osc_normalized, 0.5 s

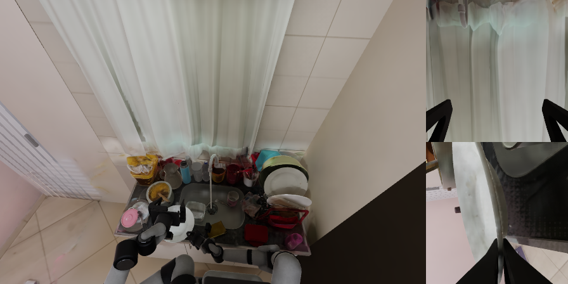R 302 225 81, 48 75 -45, -24 -38 -89, 4. L 274 250 555, 94 -2 -35, 1 100 -1, 89. Camera -64 71 1277, 68 4 -73, 8 -100 2

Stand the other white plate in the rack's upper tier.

[0.022, -0.082, 0.043, -0.073, -0.012, 0.195, 1.00, 0.000, 0.000, 0.000, 0.000, 0.000, 0.000, -0.98]
